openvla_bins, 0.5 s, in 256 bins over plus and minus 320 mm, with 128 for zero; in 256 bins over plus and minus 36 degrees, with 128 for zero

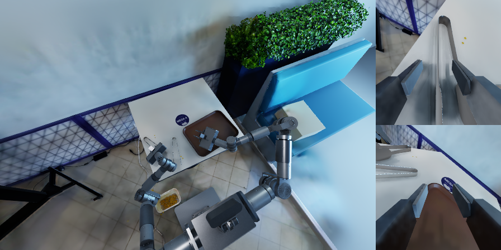R 63 65 1208, -75 -28 59, 38 -93 4, 37. L -264 186 1224, -37 -9 92, 64 -74 19, 43. Camera 1203, 0 -50 -87

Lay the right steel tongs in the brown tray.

91 150 115 84 114 200 119 101 138 106 114 156 168 242
